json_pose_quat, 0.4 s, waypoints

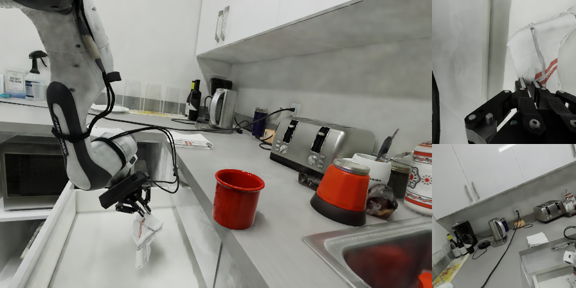R 687 3 -212, 43 -40 -81, -62 53 -58, 12. Camera 128 -400 222, 92 31 -23, 35 -92 16
{"arm": {"position": [0.687, 0.003, -0.212], "rotation": [0.116, -0.394, 0.866, -0.284], "gripper": 0.012}}

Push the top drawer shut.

{"arm": {"position": [0.591, 0.067, -0.285], "rotation": [0.083, -0.447, 0.874, -0.170], "gripper": 0.000}}
